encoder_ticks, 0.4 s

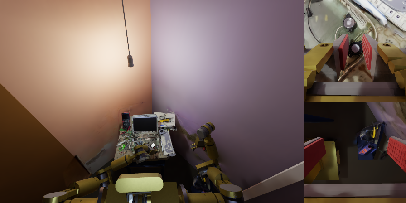R joints -57 83 -108 116 26 -143 -148, 411 -438 134, 0 -1 -100, 2 -100 1, 83. L joints -115 -111 158 -80 -3 81 -27, 477 -77 35, 35 -36 -86, -72 -69 0, 21. Camera -82 -40 1237, 70 -2 -71, -4 -100 -1
1396,2990,814,3370,2340,416,364,83,738,788,3845,1133,2016,2969,1746,21

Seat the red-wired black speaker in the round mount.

1385,3030,762,3378,2307,424,406,83,738,785,3846,1131,2020,2974,1740,36
